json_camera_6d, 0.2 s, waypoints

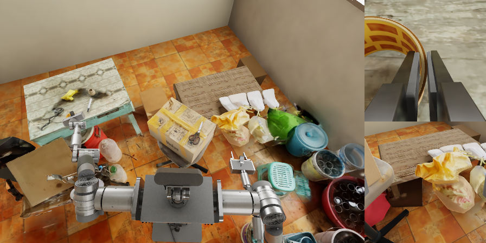R 395 231 1349, 2 -61 79, 100 6 3, 80. L -891 -53 1585, -39 -28 88, 87 -42 25, 5. Camera 1440, 2 -48 -88
{"right": {"position": [0.395, 0.231, 1.349], "rotation": [0.069, -0.789, -0.611, 0.997, 0.064, 0.030], "gripper": 0.080}, "left": {"position": [-0.891, -0.053, 1.585], "rotation": [-0.298, -0.861, -0.412, 0.872, -0.421, 0.250], "gripper": 0.005}}

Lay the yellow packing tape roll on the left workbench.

{"right": {"position": [0.394, 0.233, 1.350], "rotation": [0.069, -0.790, -0.609, 0.997, 0.065, 0.029], "gripper": 0.080}, "left": {"position": [-0.892, -0.052, 1.587], "rotation": [-0.296, -0.863, -0.408, 0.874, -0.417, 0.248], "gripper": 0.000}}
